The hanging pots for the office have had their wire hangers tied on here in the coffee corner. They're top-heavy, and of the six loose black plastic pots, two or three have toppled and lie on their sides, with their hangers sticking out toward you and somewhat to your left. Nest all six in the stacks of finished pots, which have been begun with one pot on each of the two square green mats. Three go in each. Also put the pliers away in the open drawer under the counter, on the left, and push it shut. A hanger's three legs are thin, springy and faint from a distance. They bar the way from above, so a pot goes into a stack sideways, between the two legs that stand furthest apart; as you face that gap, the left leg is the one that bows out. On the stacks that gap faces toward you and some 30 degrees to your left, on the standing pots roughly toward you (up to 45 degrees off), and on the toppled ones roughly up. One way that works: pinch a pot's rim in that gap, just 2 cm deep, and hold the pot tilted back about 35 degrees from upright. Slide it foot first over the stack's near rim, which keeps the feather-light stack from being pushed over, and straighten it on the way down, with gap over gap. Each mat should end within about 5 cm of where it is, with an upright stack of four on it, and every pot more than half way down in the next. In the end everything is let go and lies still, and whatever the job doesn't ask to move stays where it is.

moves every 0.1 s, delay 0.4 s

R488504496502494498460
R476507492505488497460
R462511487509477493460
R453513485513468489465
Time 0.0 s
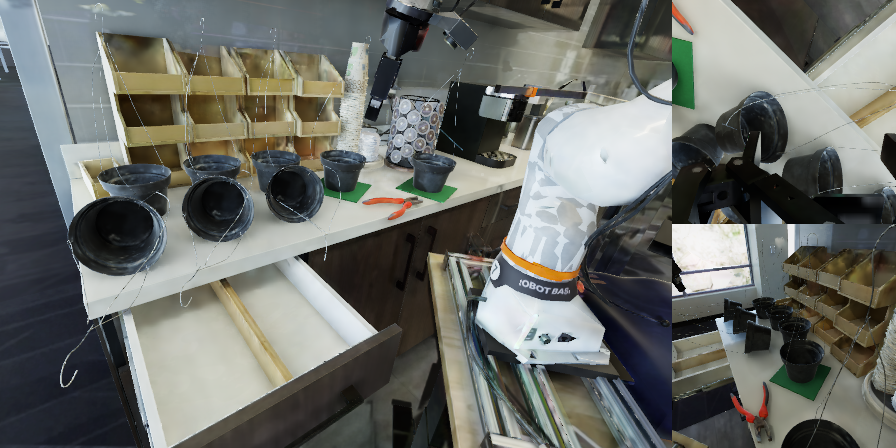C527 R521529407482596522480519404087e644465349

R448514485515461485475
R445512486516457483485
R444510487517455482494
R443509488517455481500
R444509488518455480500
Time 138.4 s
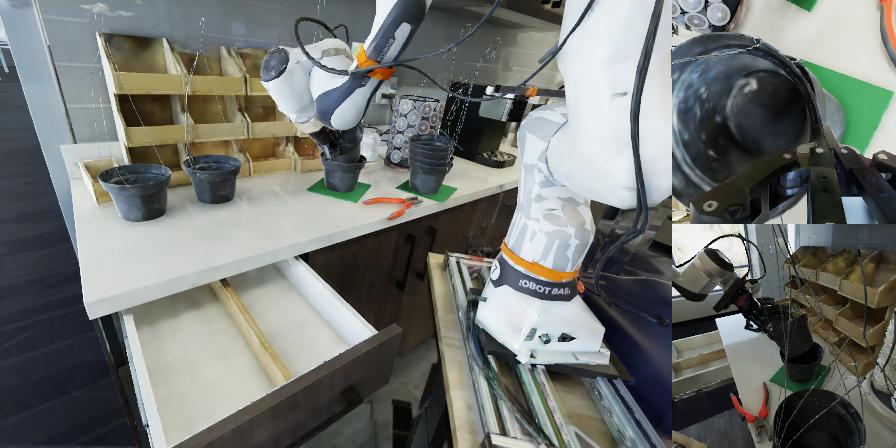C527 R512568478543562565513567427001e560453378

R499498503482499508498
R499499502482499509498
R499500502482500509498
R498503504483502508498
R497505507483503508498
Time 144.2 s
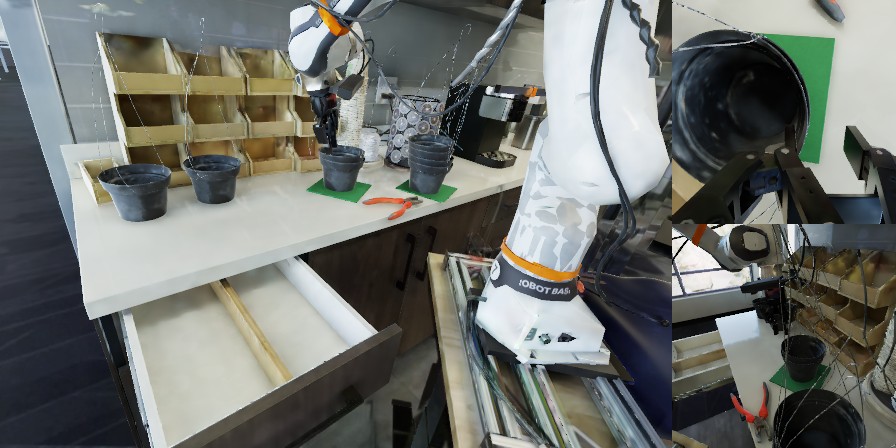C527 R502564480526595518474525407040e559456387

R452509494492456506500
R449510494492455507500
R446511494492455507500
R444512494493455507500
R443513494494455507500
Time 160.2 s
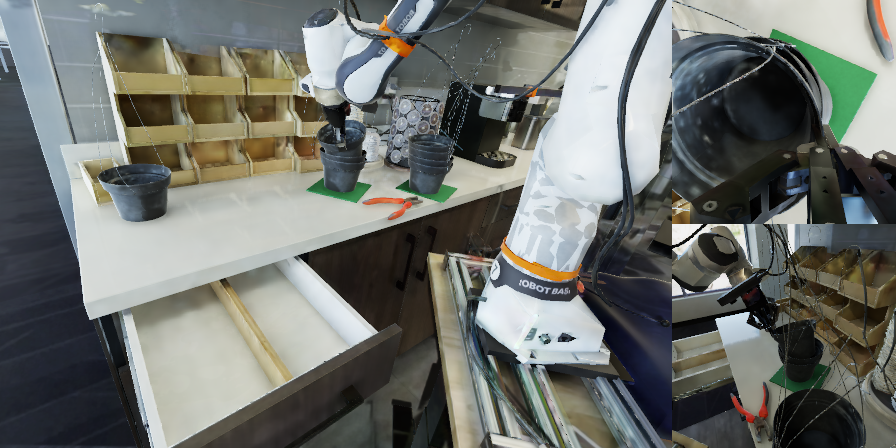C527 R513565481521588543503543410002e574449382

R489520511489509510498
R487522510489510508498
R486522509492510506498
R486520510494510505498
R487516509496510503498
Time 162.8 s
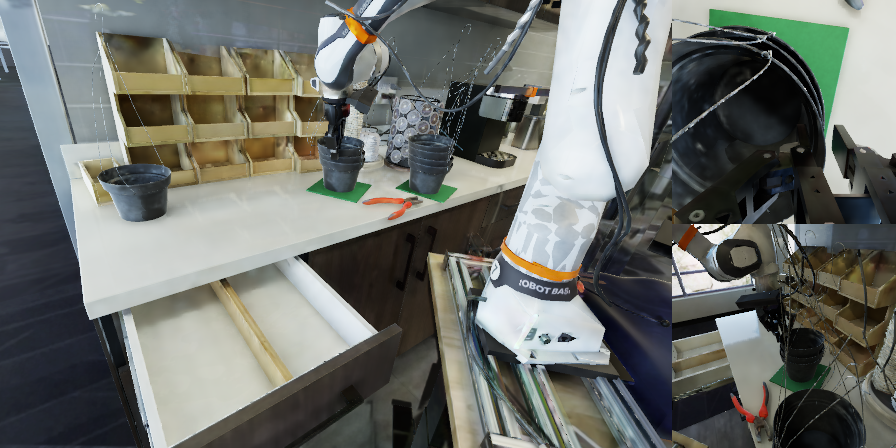C527 R509572485509598519475521406032e567453389

R498493502
R498494501
R499495500
R500497499
R501498498
R501499498
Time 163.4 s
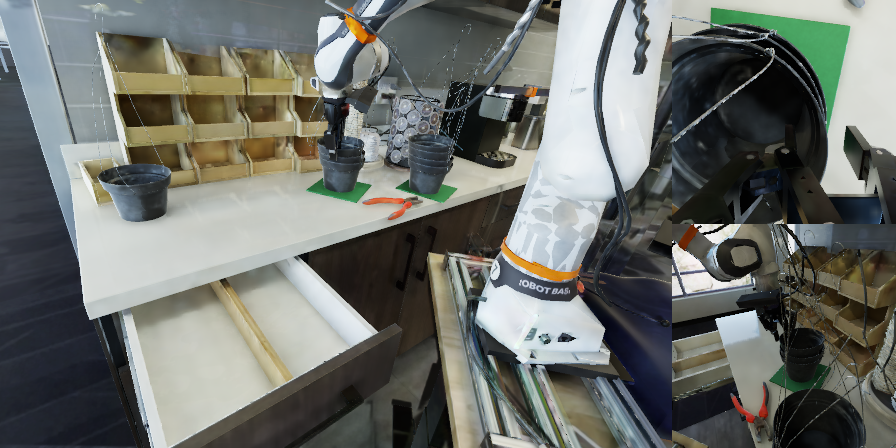C527 R508571486509598520474522406040e567453389

R501500498
R502501498
R502501498
R502501498
R501501498
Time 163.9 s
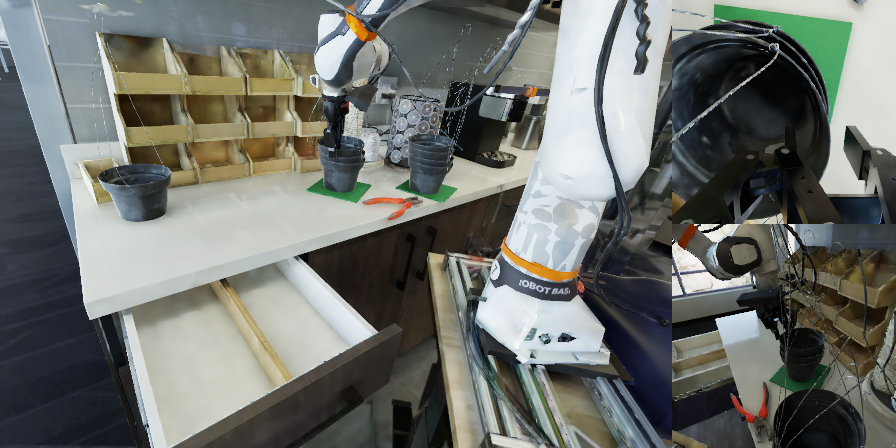C527 R508570486508598521475522406040e567453389

hold
hold
hold
hold
hold
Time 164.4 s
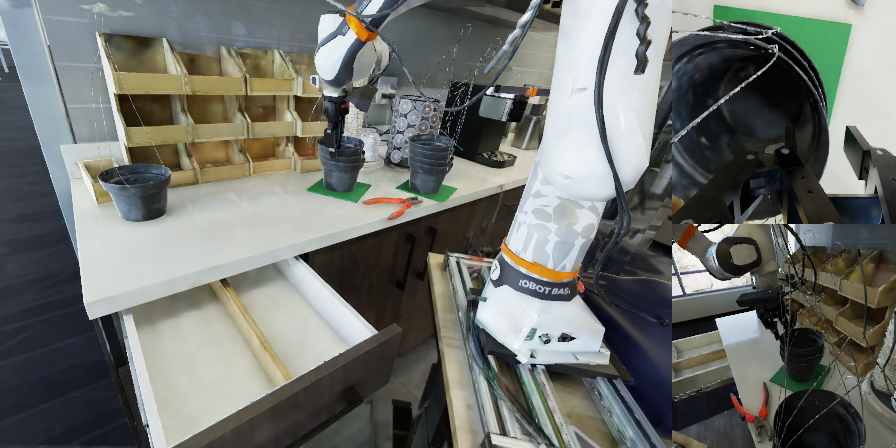C527 R508570486508598520475522406040e567453388

R498487496
R497474492502500500500
R493462475506500498500
R491453459510501497500
R480462441509494496500
R470474429507486497500
R456489436501474497500
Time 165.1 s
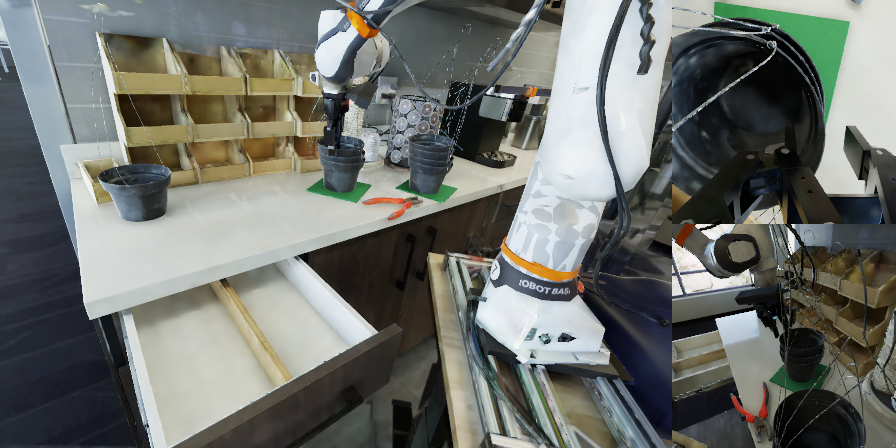C527 R507566485508597522477523406040e570451386

R446500450496466497500
R437506465494460496500
R428509474493457497500
R419511480493455498500
R412513482494454498500
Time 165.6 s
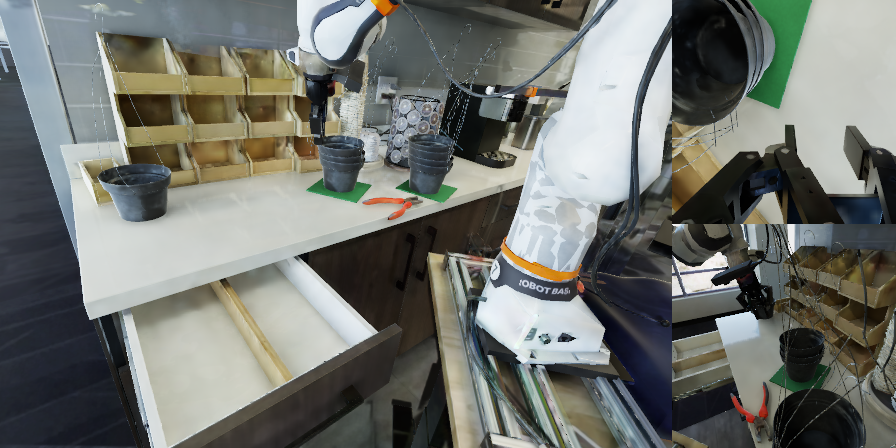C527 R493556462505595530500530405040e577448378

R408516482495453498500
R406517481495453499500
R405519480496452500500
R405520480496452500500
R406523480496453501500
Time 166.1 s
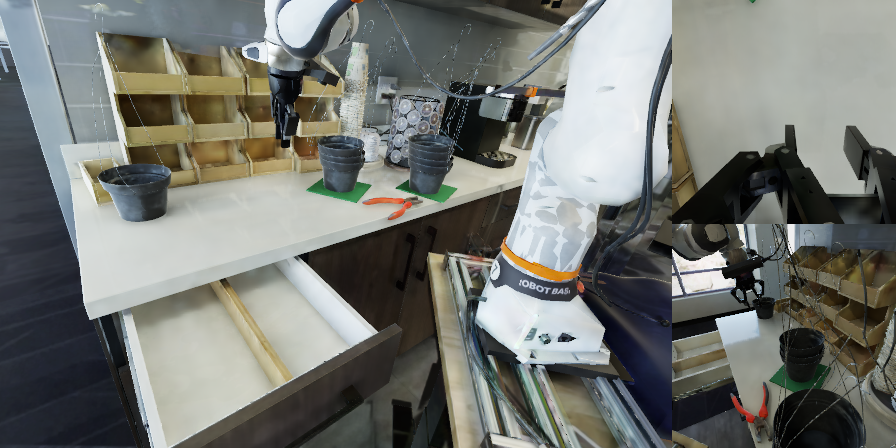C527 R468557449493598521554521418040e568450378

R406525481496454501500
R413527484496459501500
R419528487496463501500
R432528493496473501500
R442526498496480501500
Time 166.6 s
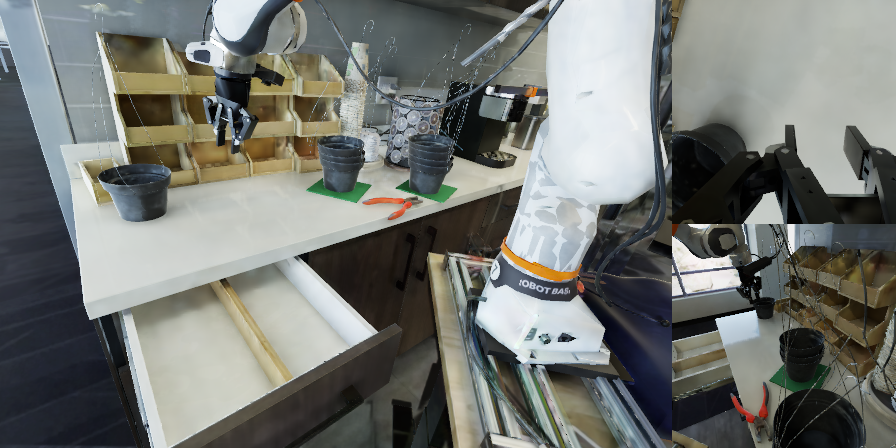C527 R438561438483598510592520465040e552459383

R459520503496489501500
R473514505496494500500
R483509506496498500500
R489506505496500500500
R491505503496500500500
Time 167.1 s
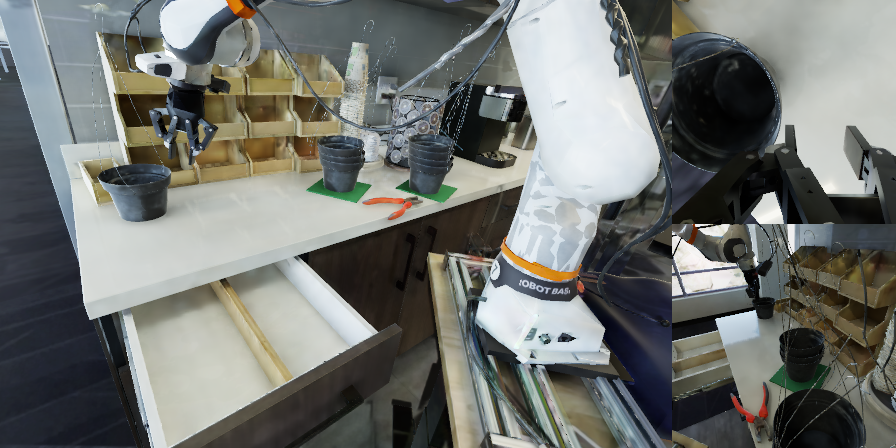C527 R417568432480598503598520500040e539470388

R493506502496501500500
R493506502497501500500
R494505502
R495502501
R497499500
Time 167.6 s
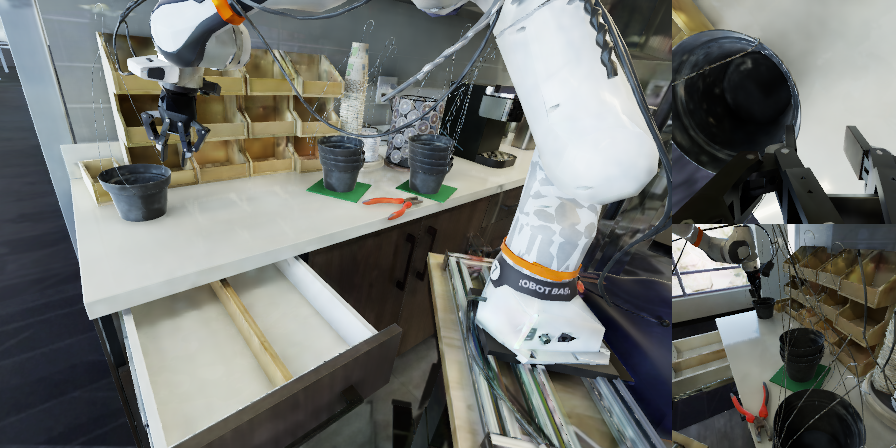C527 R414570434480598501598520501040e535475391

R499497499
R501497499
R502498499
R503499499
R503500499
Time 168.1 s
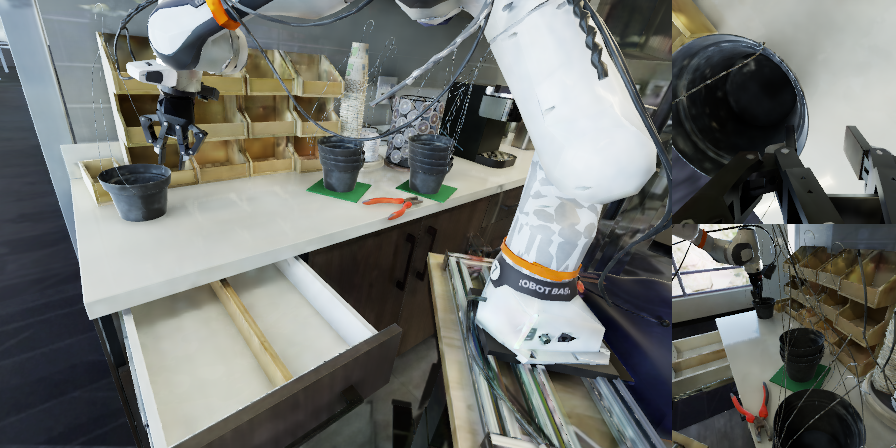C527 R412571434480598500598520501040e534477392

R503500499
R503500499
R503500499
R503500499
R503500499
R503500499
R503499499
R502499500
R502498500
R501498500
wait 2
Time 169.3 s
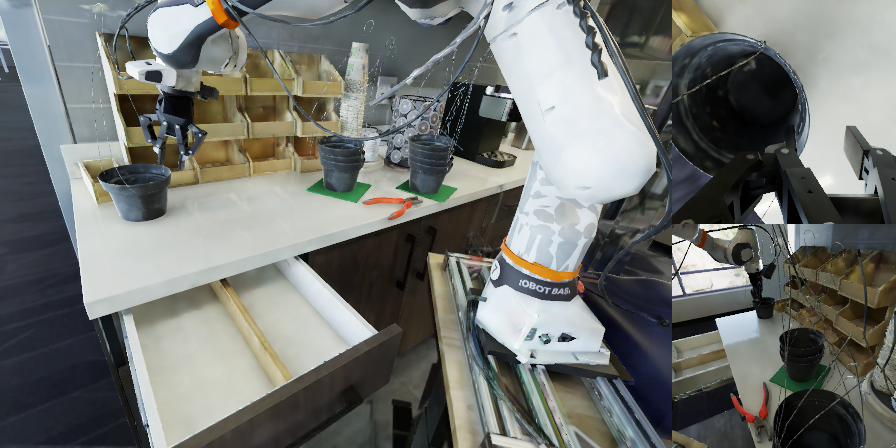C527 R412571434480598499598520501040e534477392

hold
hold
hold
R495510501
R492520501
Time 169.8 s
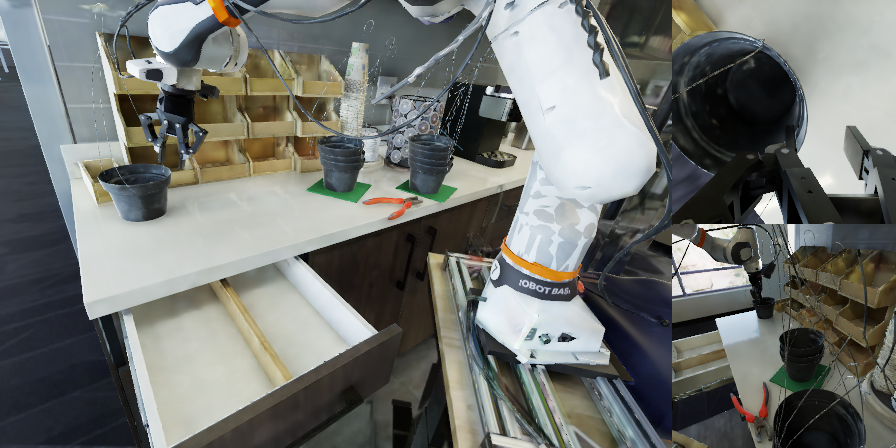C527 R413571434480598499598520501040e534477392

R489529501
R485536501
R484535502
R484530503
R484521504
R485513505
R485507506
R486504506
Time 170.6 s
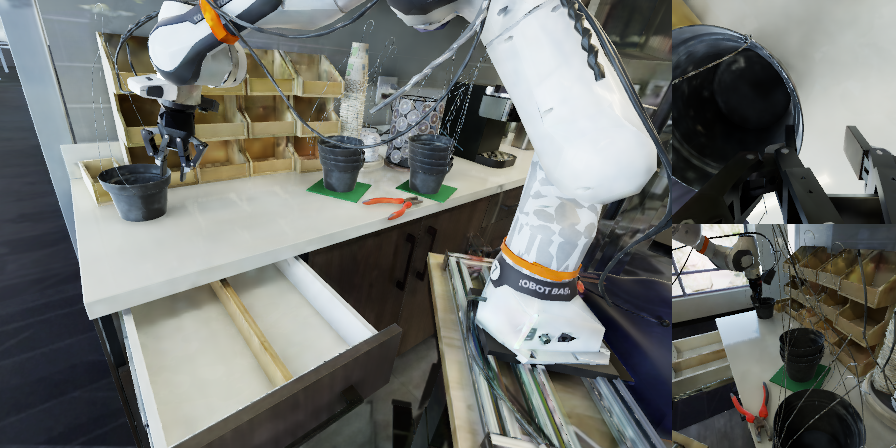C527 R413580432481598499598519501040e532480392

R486503505501500502460
R487504505501500502460
R487505505501500502463
R488505505501500502473
R490504503501500501483
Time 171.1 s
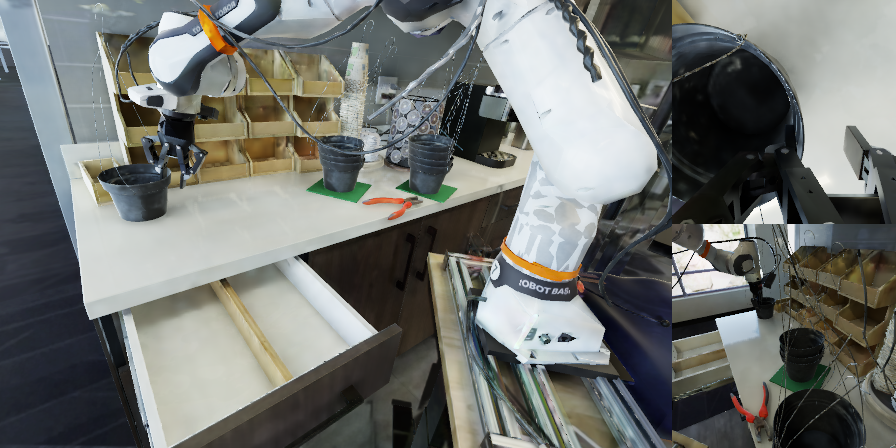C527 R412582432481598499598519501037e531482393

R494502502501500501492
R500503501
R502503501
R503503501
R503503501
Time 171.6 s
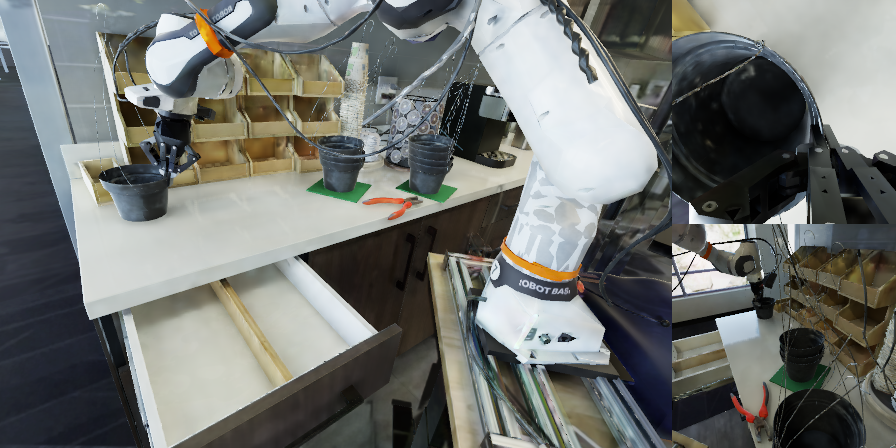C527 R408583433478598499598522501002e530484393

R503503501
R503503501
R503503501
R503503501
R503503501
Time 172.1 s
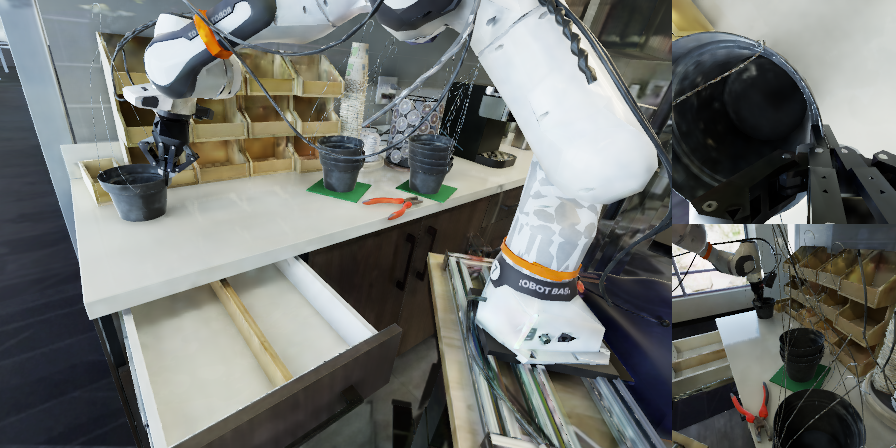C527 R408583434479598500598521501002e529484393

R503503501
R503503501
R503503501
R503503501
R503503501
R503502501
R508492500500502499498
R512481500501503499498
R527468498503507498498
R541456495505510498498
R558449492508515498498
R570446490510518498498
R580450490512523499498
R586456491512526500498
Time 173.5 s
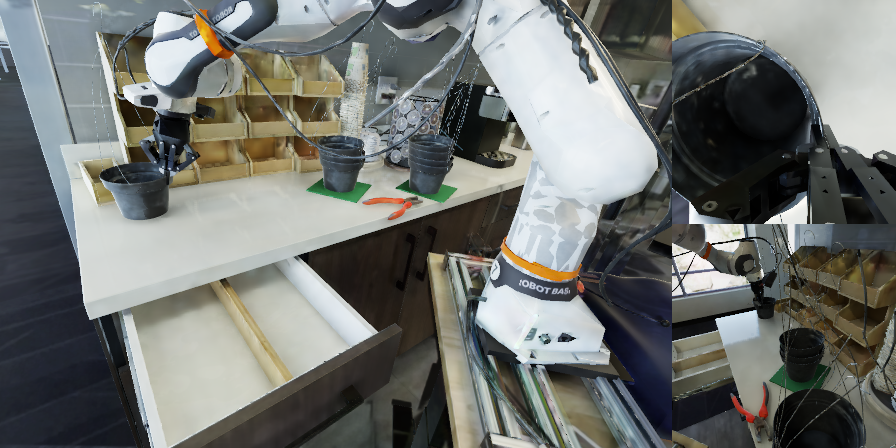C527 R410580435480598503598520496002e532480391

R584463495512527501498
R581468498511528502498
R560476496507520503498
R541483494503511503498
R525488493501505503498
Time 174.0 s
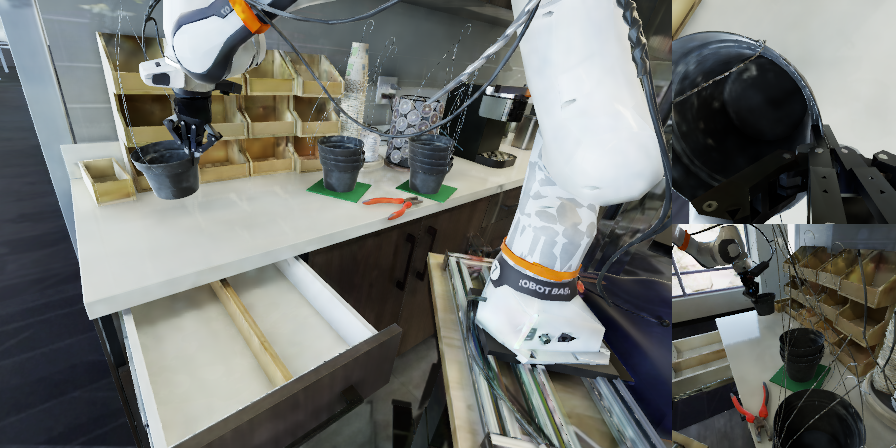C527 R431567435487596523594519472002e544464383

R516491495500502503498
R511491496
R510491496
R509490496
R507492496
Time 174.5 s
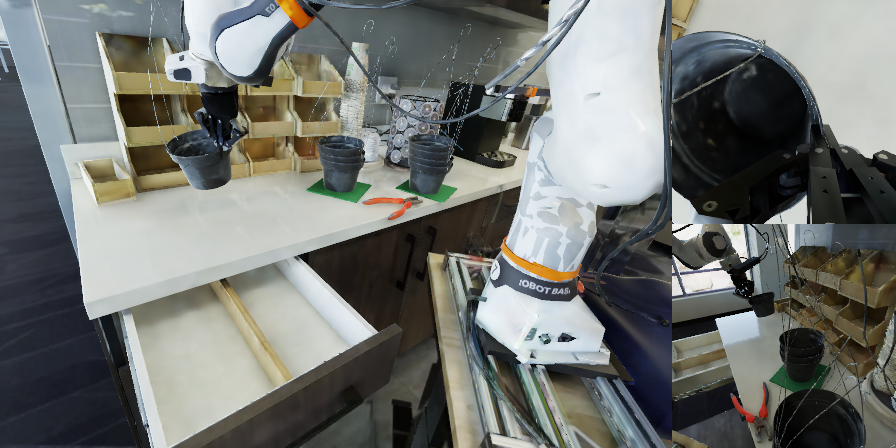C527 R443563435491594531588522459002e553456378

R504495497
R502499498
R499502499
R498503500
R497503501
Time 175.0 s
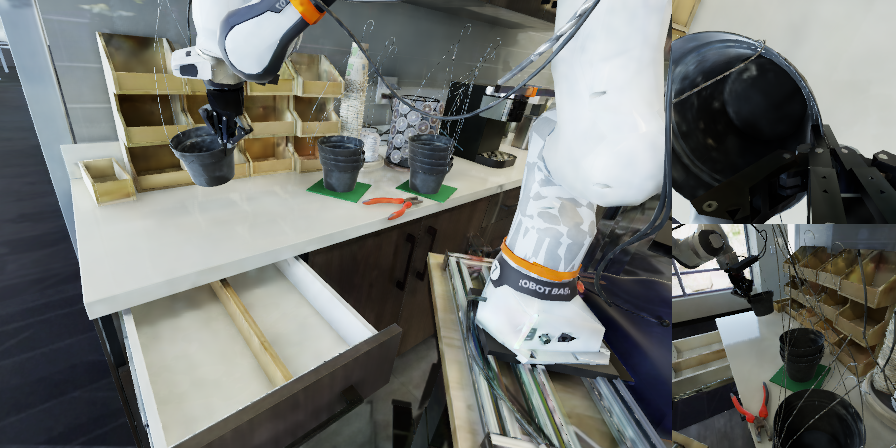C527 R446560434489594532588524458002e556454377

R497502501
R496502501
R496502501
R496502501
R497502501
R497501501
R497500501
R497499501
R497499501
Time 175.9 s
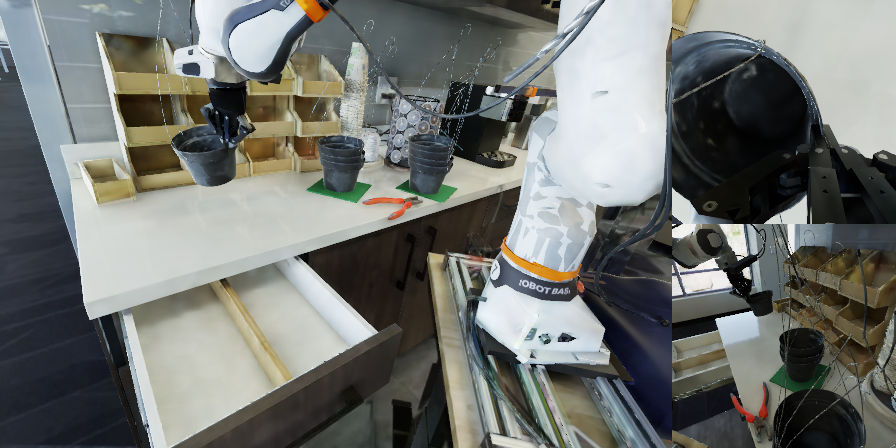C527 R446561434489594531588524458002e557454376

hold
hold
hold
hold
R516496504504508500498
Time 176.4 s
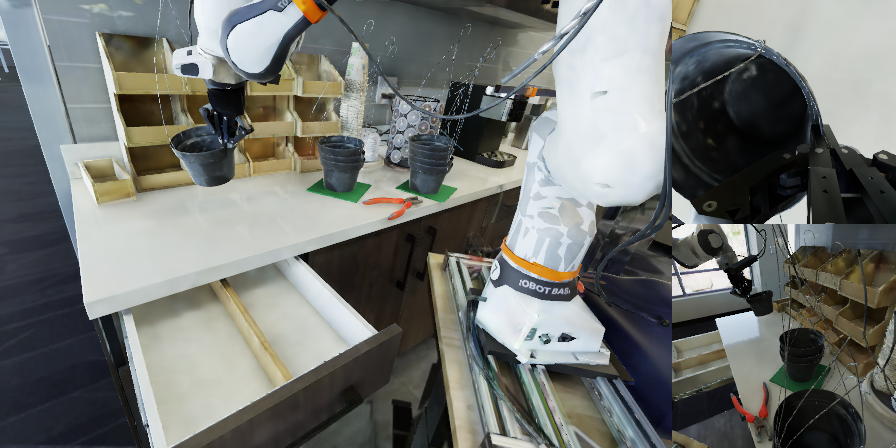C527 R445561434488594531587525458002e557454376

R530491508507517501498
R548486514513527502498
R562481516516534503498
R570477516519538505498
R572474517520539507498
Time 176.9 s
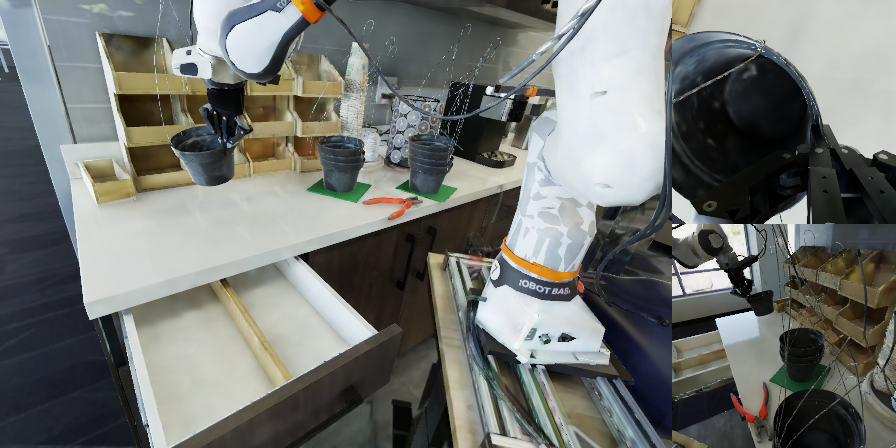C527 R446561435490594533584526453002e558454376

R571474518521539509498
R568475519522538510498
R567476520524537511498
R565477521525536511498
R562480523524532511498
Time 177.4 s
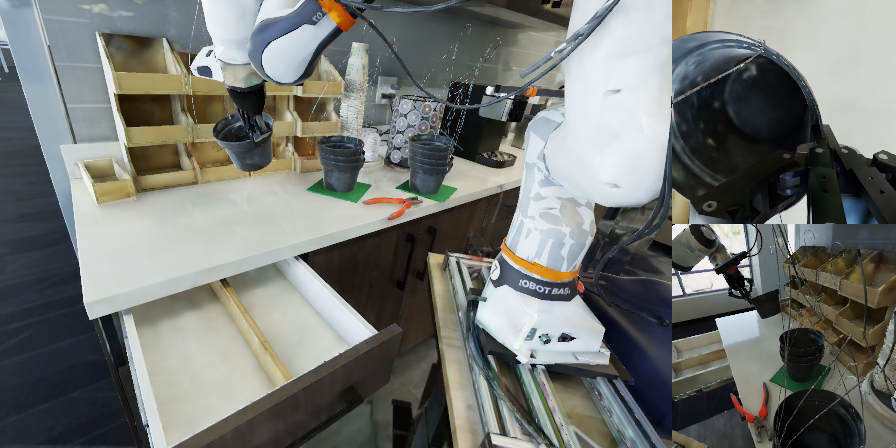C527 R465555443506584554554543427002e564451374

R559482524523528510498
R549489526519521508498
R541494527516514505498
R529495519511508503498
R520495512507503501498
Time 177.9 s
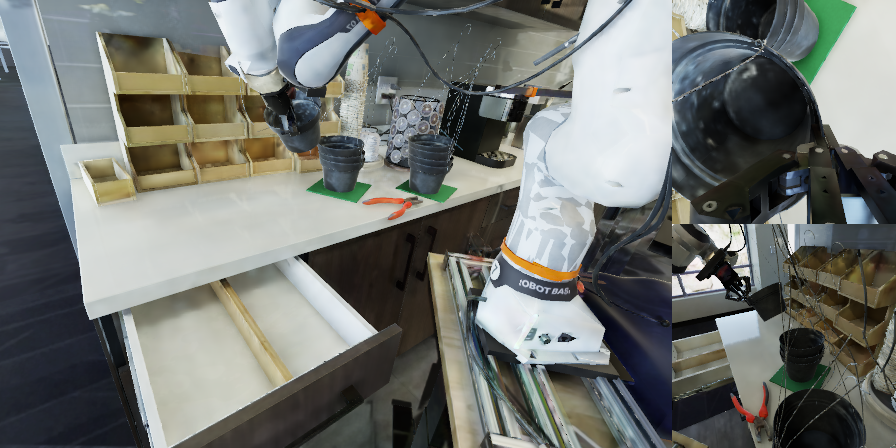C527 R486549452526569568512567427002e570449373

R513495505505501500498
R510494502504499500498
R509494502504499500498
R509494502504499500498
R509495501
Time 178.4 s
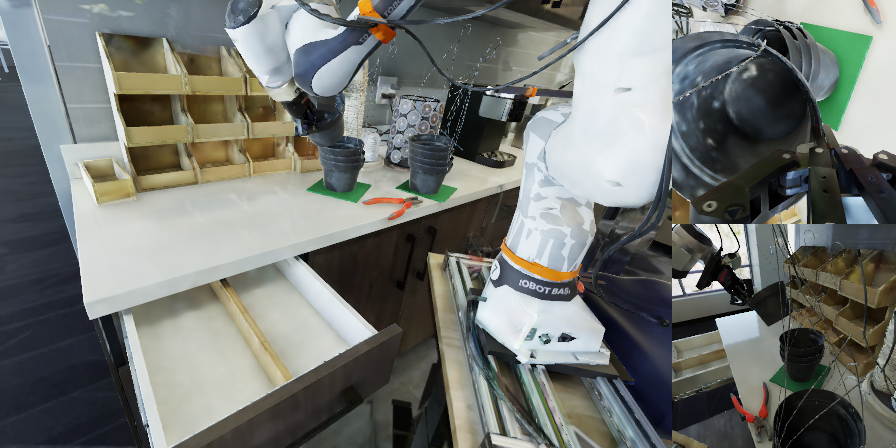C527 R494549459532563571499575433002e571448373

R507496499
R504497499
R502498499
hold
hold
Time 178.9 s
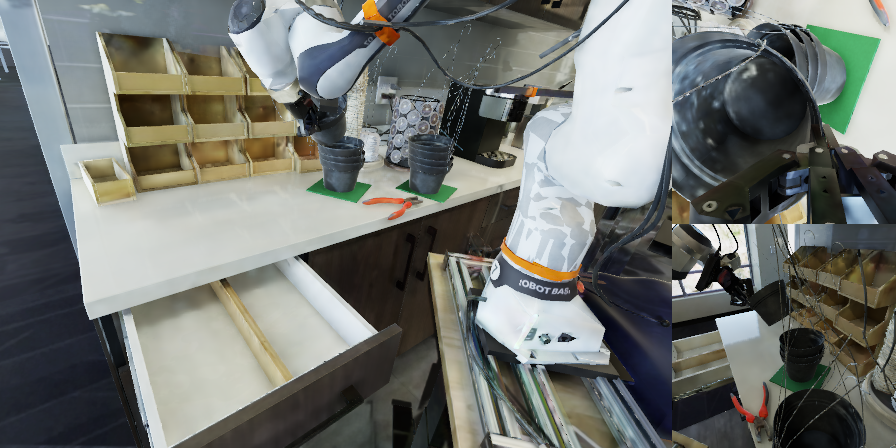C527 R496548459532561573500577436002e572448373

hold
hold
hold
hold
hold
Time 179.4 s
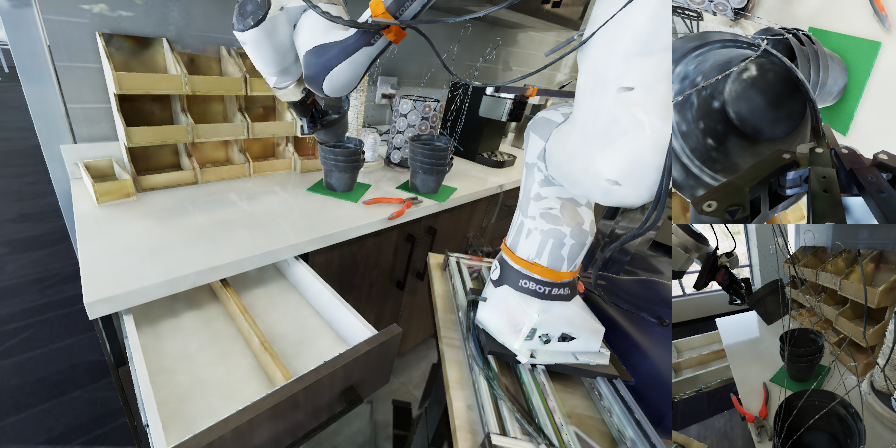C527 R496547459531561573500577436002e573448373

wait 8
R498499500
R498499501
R498499501
hold
hold
hold
hold
hold
hold
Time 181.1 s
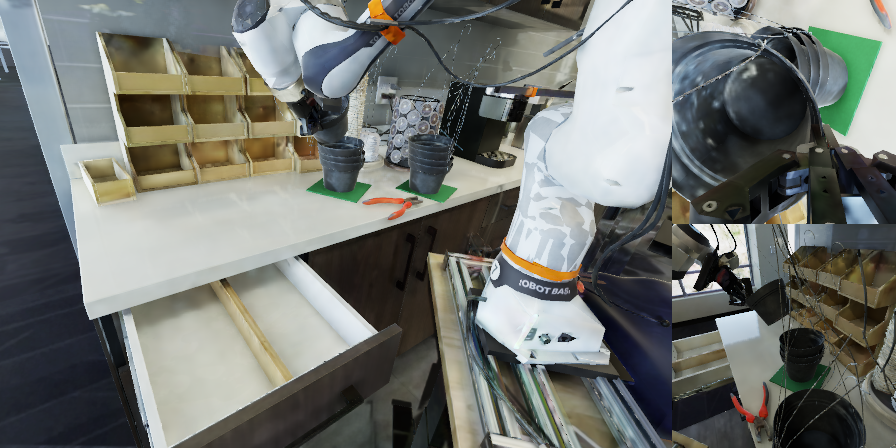C527 R496547459531561573500577436002e573448373

R504501509499500499498
R507502520498500498498
R510506527497498497498
R511509532496497496498
R511514529496494495498
R511517525496492494498
R511521521496491493498
R513525518495490493498
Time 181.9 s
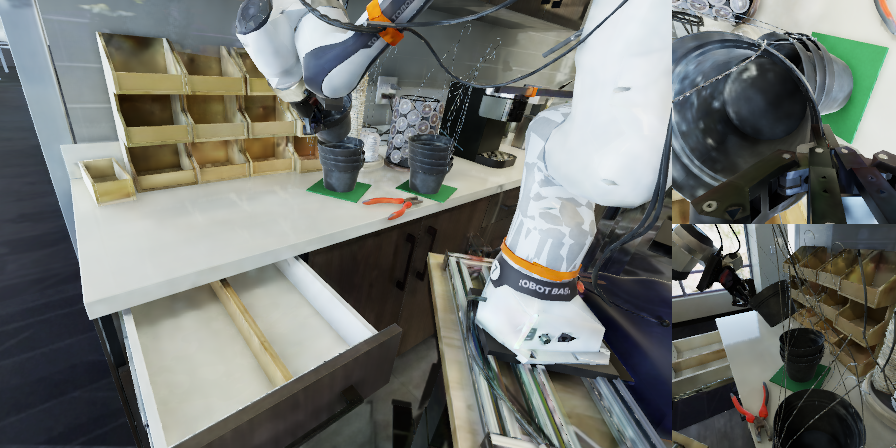C527 R499548465534561572500576435002e572448374

R516527519495490494498
R518527521495491494498
R514524517493495498498
R508521513491498502498
R503515508489502505498
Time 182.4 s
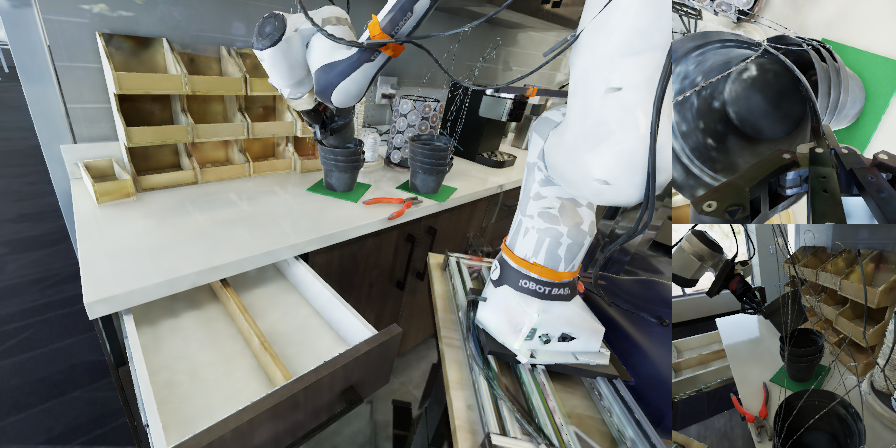C527 R504555474533561572510573433002e570449377

R501513506486506508498
R500513505485508509498
R499513505484509509498
R498514504484509508498
R498515504484510508498
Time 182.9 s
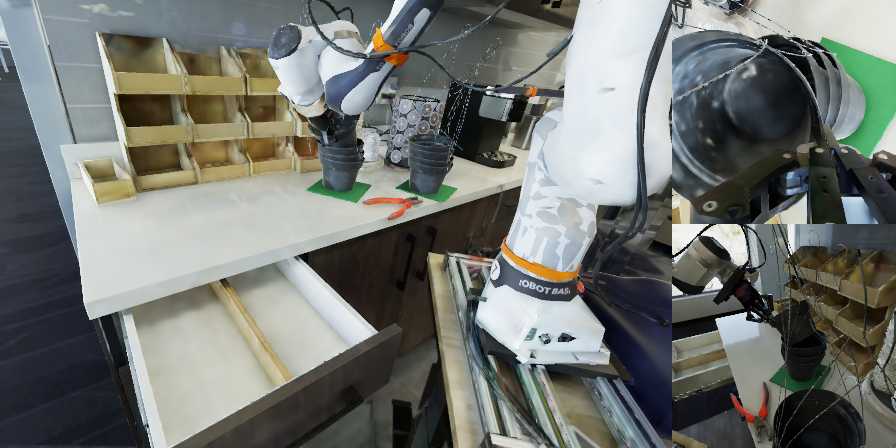C527 R506558479532566568509569428002e569450379

R497514504484509508498
R498514504484509509498
R499514503484508509498
R500513502484508510498
R500515502485507510498
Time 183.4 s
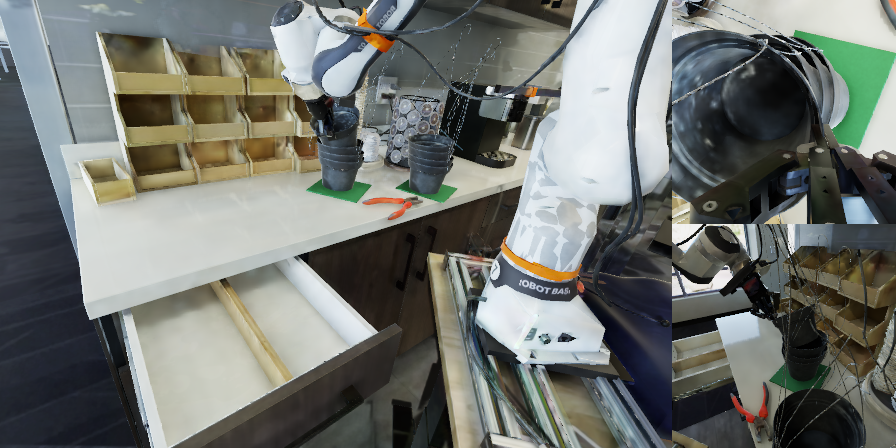C527 R505558482531579553493558419002e568450381

R501517501486507511497
R501520500487506511497
R502522500488506511497
R502523499489505509496
R502523498489505507496
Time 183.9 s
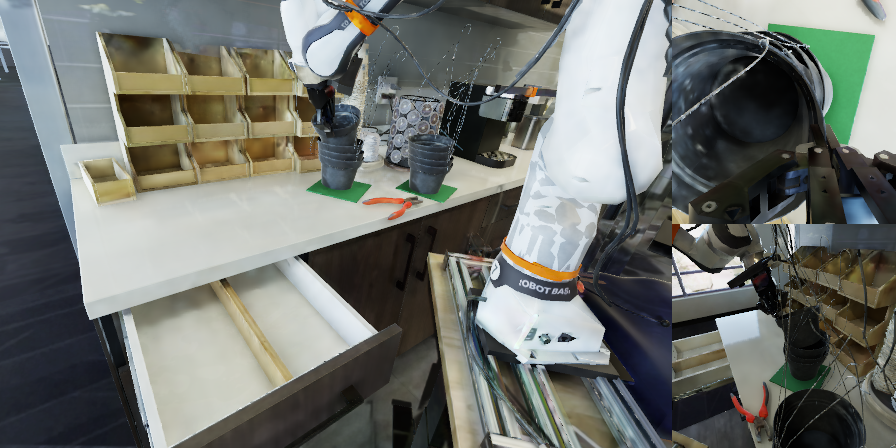C527 R504556484526589538478544413003e567451384

R502524497490504506496
R501525496490504505496
R502526496490505504495
R502527497490506504495
R503528498491507504495
